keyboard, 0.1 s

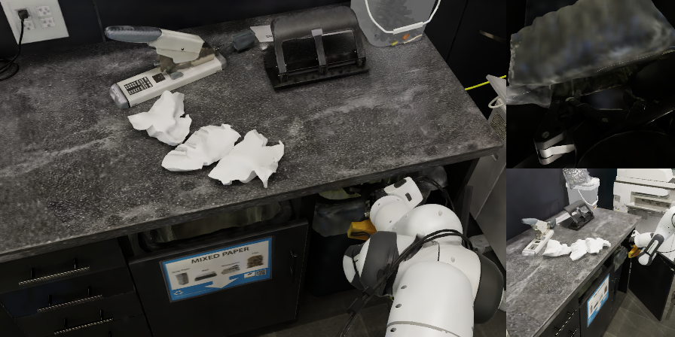R 294 1197 907, -6 53 85, -97 -21 6, 88. Camera 1036, 0 79 62, 100 0 0

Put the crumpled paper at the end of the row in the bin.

-
